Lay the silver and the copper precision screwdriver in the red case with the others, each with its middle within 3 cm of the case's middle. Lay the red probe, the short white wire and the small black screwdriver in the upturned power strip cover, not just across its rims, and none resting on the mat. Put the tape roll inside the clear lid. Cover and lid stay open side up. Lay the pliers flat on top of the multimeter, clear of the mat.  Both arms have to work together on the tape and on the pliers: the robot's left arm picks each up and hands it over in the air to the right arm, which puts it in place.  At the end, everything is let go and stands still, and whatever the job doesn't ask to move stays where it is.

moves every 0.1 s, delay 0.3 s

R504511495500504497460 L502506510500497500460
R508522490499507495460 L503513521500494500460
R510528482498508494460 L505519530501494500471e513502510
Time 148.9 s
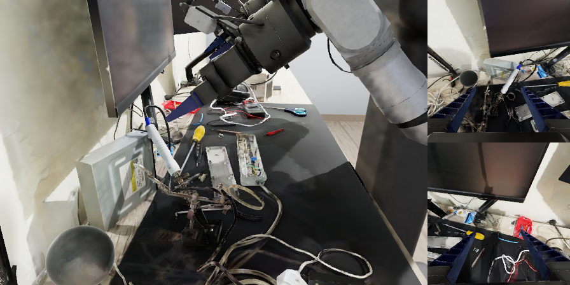C524 R493542519418556486483499598104e612517537 L483544385420558518523501597103e588541364

R511530483499509493460 L506523528501494499490e512501503
R511530481499509493468 L507525528500495499500
R506517487499505496484 L505515519501497499500
R506518487498504495500 L505521512501497499500e505500492
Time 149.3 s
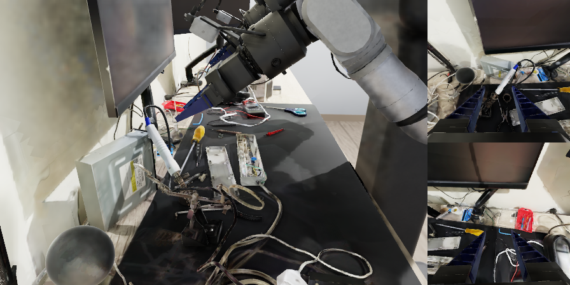C524 R497551516421562496495501600050e611522532 L484549392418557510513501599061e591542369

R509526488499508494500 L503529507500495500500e508499487
R512532483498509493500 L506537510499496499500
R508519488498505495500 L504523507
R507519489499506495500 L504525504500499499500e501499487
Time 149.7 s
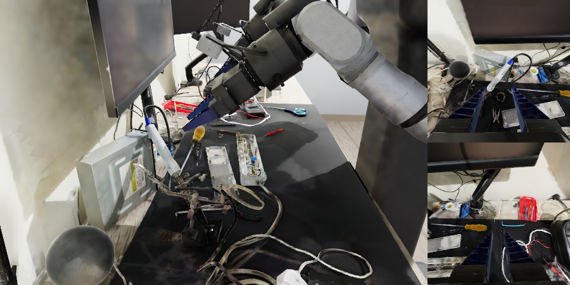C524 R500561511426568503506502600026e609528525 L485557398418557505506500600060e595542371

R509526487500509494500 L503530500500497500500e500498482
R512533481498509492500 L504537500499497499500
R507520489499505495500 L504523502
R506518490499505495500 L504524500500499499500e497499489
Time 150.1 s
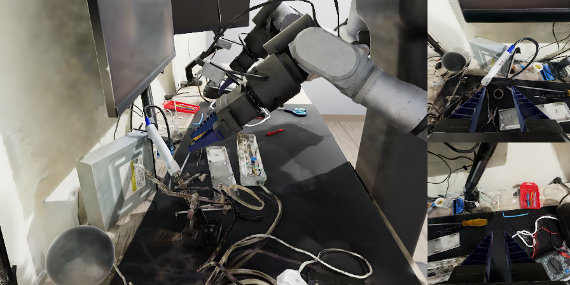C524 R503569508432572509516502599026e608532519 L487567400418557501502500600060e598542369

R508522490499508494500 L502526500501498500500e494498486
R509524487499507494500 L503527500499498499500
R507519490499505496500 L502520502
R505513493499503497500 L502515501e492499491
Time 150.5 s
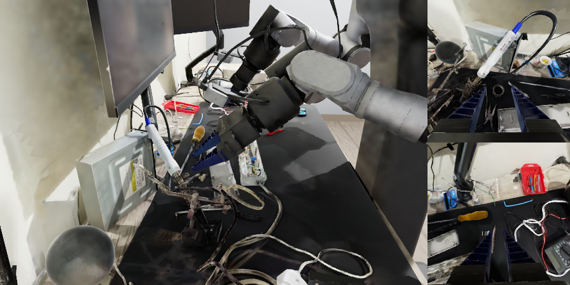C524 R507579503440578515527502596026e606536511 L488578400418557498498500600060e598542366

R504510495500503497500e495499501 L502513500500499500500e489498487
R503509495500503498500e493499503 L500510501
R503508496500502498500 L501509502500499500500
R503507497500502498500 L501507500
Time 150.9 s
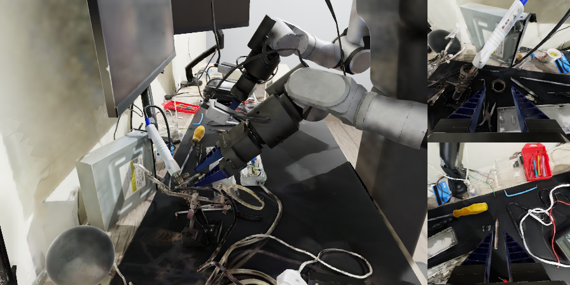C524 R510587498447582519535502594026e605538505 L489588400418557496495500600060e597541363

R502506497 L501507501e490498490
R502506497500502498500e495499504 L501507500e487497488
R502506497e494498505 L500505500
R501505498500501499500 L501506501500499500500
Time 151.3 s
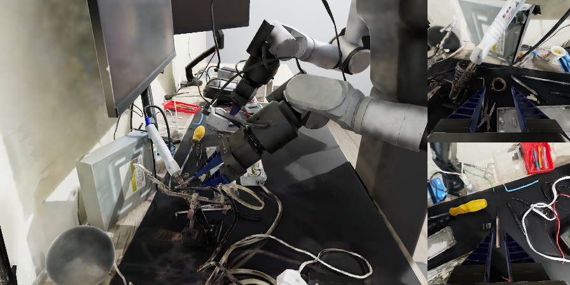C524 R511590497449584520538501592026e603538505 L489591400418557495494500600060e595541362

R502504499 L500504501
L500502502e493499495
Le493498494
hold
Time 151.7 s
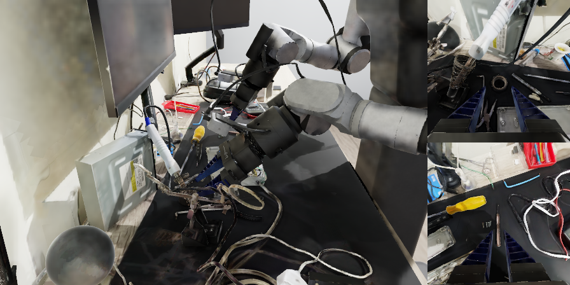C524 R512592496452585521541500591026e602538506 L489593400418557494493500600060e593541360

hold
hold
hold
hold
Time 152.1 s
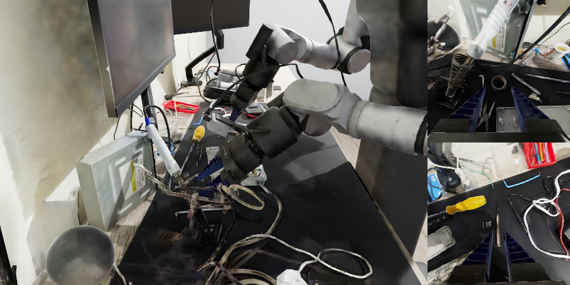C524 R512592496451585521541500591026e602538506 L489593400418557494493500600060e591540359

R500507499 L496504499500502499500
R500512499 L493508499500504499500
R502512500 L493506498499504500500
R500509501 L495505498
R499508500e495498506 L495505499
R499507500e495498507 L495505500
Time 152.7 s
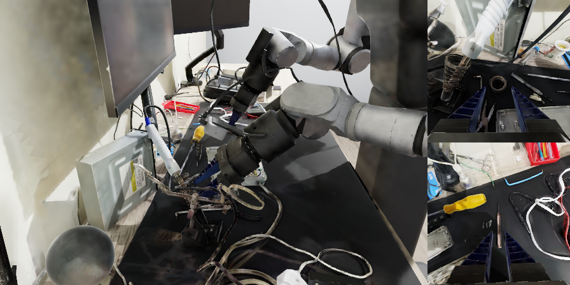C524 R512595495451585521541501591026e602538505 L488596400419558497496500600060e590540357

R498505502 L495504500e491498497
R498505501 L495504500e491498496
R498505501 L496505500
R499504501 L497504501
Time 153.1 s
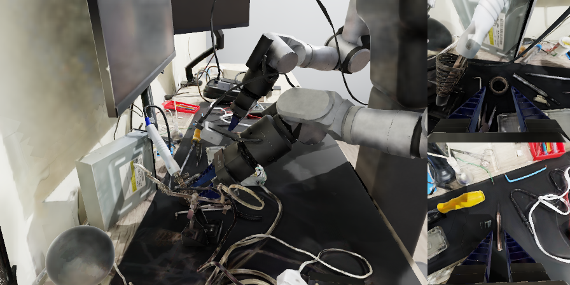C524 R512599495452585521541501591026e602538507 L486598400419558498498501600060e588540357

R499502501 L498501501
hold
hold
hold
